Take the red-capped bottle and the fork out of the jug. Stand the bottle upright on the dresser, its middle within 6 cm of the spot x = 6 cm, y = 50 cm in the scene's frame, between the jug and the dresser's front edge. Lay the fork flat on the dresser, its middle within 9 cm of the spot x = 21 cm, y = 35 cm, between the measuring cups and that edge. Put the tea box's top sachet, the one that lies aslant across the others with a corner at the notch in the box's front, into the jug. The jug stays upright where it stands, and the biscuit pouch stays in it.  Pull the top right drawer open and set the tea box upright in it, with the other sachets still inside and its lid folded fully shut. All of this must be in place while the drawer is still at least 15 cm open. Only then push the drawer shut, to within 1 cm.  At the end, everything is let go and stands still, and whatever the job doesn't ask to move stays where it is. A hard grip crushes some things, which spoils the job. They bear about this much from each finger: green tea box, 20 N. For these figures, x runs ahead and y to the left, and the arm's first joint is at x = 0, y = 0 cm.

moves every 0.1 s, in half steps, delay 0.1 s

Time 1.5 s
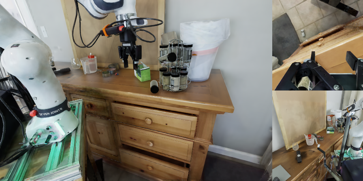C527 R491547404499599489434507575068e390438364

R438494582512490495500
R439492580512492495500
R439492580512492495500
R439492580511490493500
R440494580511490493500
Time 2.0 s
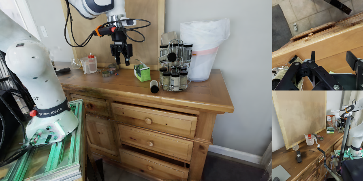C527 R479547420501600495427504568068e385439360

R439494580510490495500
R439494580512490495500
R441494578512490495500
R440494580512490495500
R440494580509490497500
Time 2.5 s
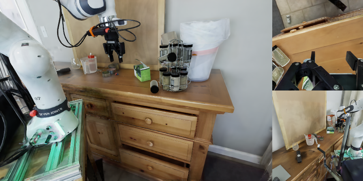C527 R469546436504600500421503561068e384440358

R441494578509492497500
R440494580509492497500
R441494585511490497500
R443496585511490499500
R444496588511490499500
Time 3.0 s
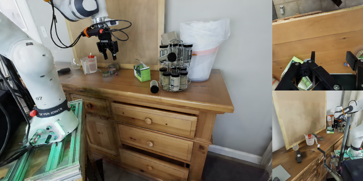C527 R458545450507600506416502555068e384440357

R444496590508490500500
R445494592508490500500
R445494594508490500500
R444494596508490500500
R444494596508490500500
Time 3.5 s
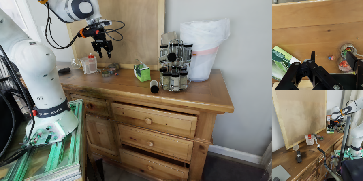C527 R448545464508599512412502547068e386439359

R442494595510490503500
R442494597510490503500
R442496595510490503500
R440496597508490502500
R440496597508490502500
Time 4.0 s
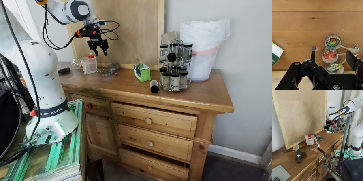C527 R438544479508598517408501539068e390438365

R440496597508490502500
R442496595508490500500
R444496596508490500500
R447496595506488500500
R446496597506488500500
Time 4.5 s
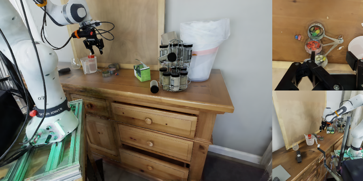C527 R428544492507597522405500532068e394437371

R445496598507488498500
R446496597507488498500
R444496596508488500500
R444496596508490500500
R447496593508490500500
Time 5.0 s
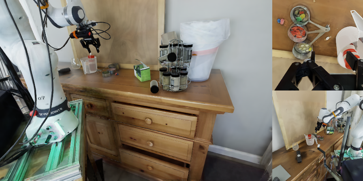C527 R417543507507596527403500523068e399437381

R461496574506494502500
R466496565504494501500
R472496558504494501500
R471494554504496501500
R473496548504496501500
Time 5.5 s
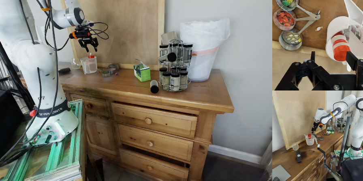C527 R410543519506595531401500517068e405438390

R477496543
R480496538
R483494535504498501500
R484494531
R484494531
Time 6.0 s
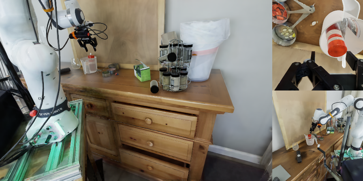C527 R406543524505595532401500514068e408439394

R485494529502498499500
R489496524
R492496519
R495496515
R496494513
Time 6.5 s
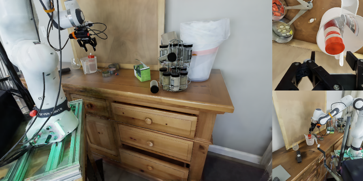C527 R405543527504594533401500512068e409440396

R496494513
R497496511
R498498506
hold
hold
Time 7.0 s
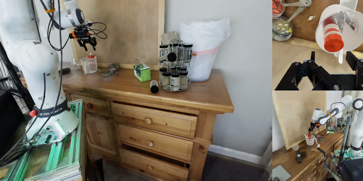C527 R404543529504594534401500513068e410440397

hold
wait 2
R494510498500514500500
R487518500500528500500
R483528501500536500500
R482534503498540501500
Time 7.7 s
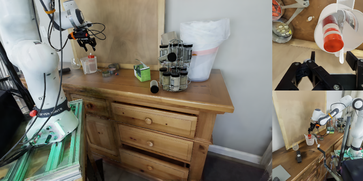C527 R403544529507594534402500521068e410440398

R488540507498538501500
R493542510498534501500
R497534511499524502500
R499532510499514502500
R503528509498508499500
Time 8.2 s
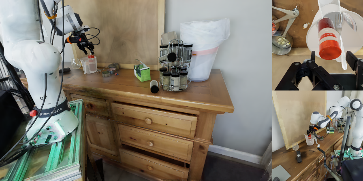C527 R400551530514594532409500541068e412442403

R503524509
R502522509
R502520509
R500520506
R500520506
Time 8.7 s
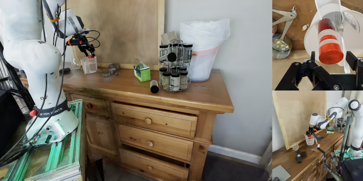C527 R401555531515594531410500543068e413444406

R500516506
R501510504
R501506504
R499502504
hold
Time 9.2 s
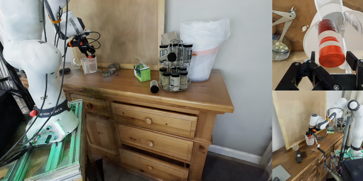C527 R401557532515594530410501543068e414445408

hold
hold
hold
hold
R500500500501500502460
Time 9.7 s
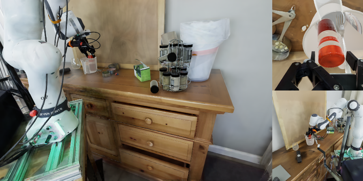C527 R401557532515594530410501543068e414445408

R500500500501500502460
R500500500501500502460
R500502500499500502460
R499502498499500502460
R499502498499500502460
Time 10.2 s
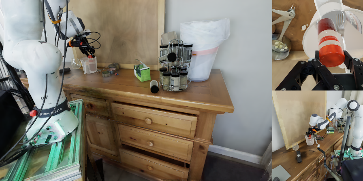C527 R401557532515594531410501543053e414445408

R499502498499500502460
hold
hold
hold
hold
R499454498
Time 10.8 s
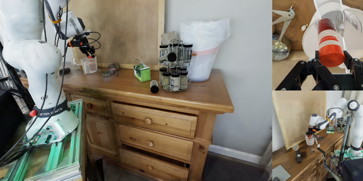C527 R401557532515594531410500544053e414445408

R499408498
R501362498
R506330493500498494490
R503324482498496491490
R500330471498494491490
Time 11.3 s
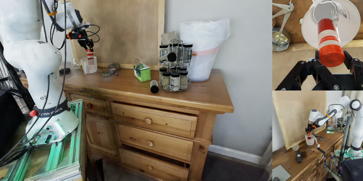C527 R400541534511594532410496544053e411442403

R496378457496480493490
R495420448496466493490
R493460439496456493490
R494484429496452493490
R492494422498452491490
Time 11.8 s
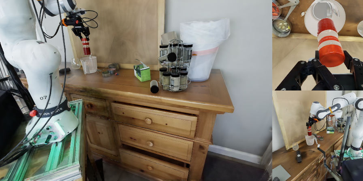C527 R397523529506594533404496528053e404438391

R492494422502450492490
R492490421504450493490
R492488421504450493490
R491488420505450491490
R486488421505448491490
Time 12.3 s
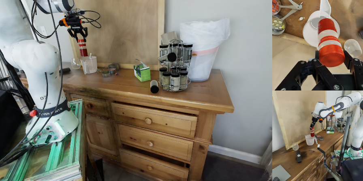C527 R394523519495594533400496497053e399437380

R484488422504448493490
R484490422504448495490
R484490422504448495490
R482492420501448496490
R480492419501448496490
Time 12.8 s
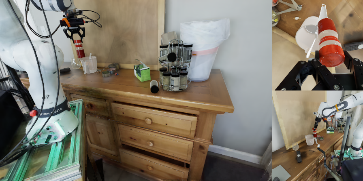C527 R391523509487593533405498468053e396436371

R478492420501446496490
R479498425501446498490
R479502429501446498490
R483524437499458498490
R484542441499470498490
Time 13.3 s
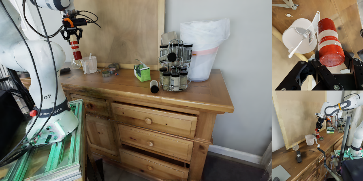C527 R387524498477593528422500438053e397437363

R487564454499480498490
R491576466501488498490
R496584480502494499490
R497588489
R497586495
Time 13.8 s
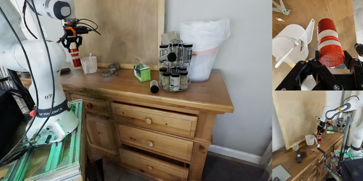C527 R386537492475594525428499431053e398437363

R494576498
R494564500
R492538500
R491530502
R491522502
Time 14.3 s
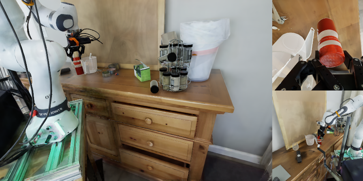C527 R386550491475594524427499431053e399436370

R490522499
R490520499
R490520499
R490518499
R490518499
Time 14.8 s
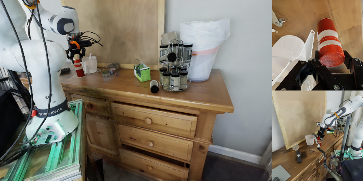C527 R386555491475594525427499431053e400436374

R490516499
R492510500
R492504500
R492498500
R490498499
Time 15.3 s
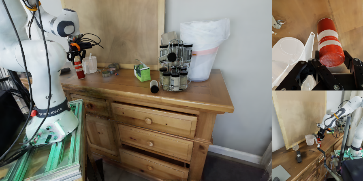C527 R386558491475594525427499431053e401436376

R490498497
R492498498
R494498498
hold
hold
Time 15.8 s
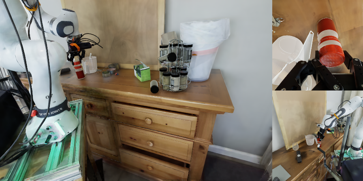C527 R385558491475594525429500430053e400436376

hold
hold
R502498499500500500516
R502498499500500500516
R502498499500500500516
R502498499500500500510
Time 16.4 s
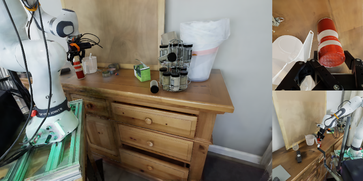C527 R385558491475594525429500430062e400436376

hold
hold
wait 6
R508460507
R516420515
R523410536498500499466
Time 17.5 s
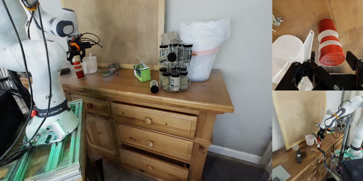C527 R385557491475593525429500430068e400436375

R528412554498500499466
R526438568496504499469
R521460575494508500478
R517482576494522500488
R512494577493534502500
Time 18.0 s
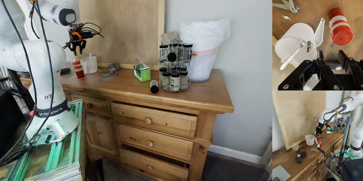C527 R390541500475593529428503431036e400436372

R508502578493542502500
R504504583498546501500
R501504586500548500500
R501506586500550500500
R501506588499550502500
